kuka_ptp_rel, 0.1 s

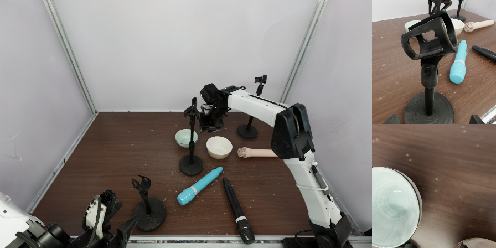R joints 34 136 127 -60 -3 24, 451 -85 104, 28 24 -93, 21 -96 -19, 42. L joints -120 67 34 -46 -72 -81, 50 166 157, 79 -52 -31, -54 -84 5, 65. Camera -172 6 645, 78 0 -63, 0 -100 0

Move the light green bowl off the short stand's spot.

R: PTP_REL {A1 0.02, A2 0.11, A3 0.21, A4 -0.17, A5 -0.06, A6 -0.15}
R: GRIP(42.2)
L: PTP_REL {A1 0.01, A2 0.21, A3 0.23, A4 -0.42, A5 0.01, A6 -0.35}
L: GRIP(65.4)
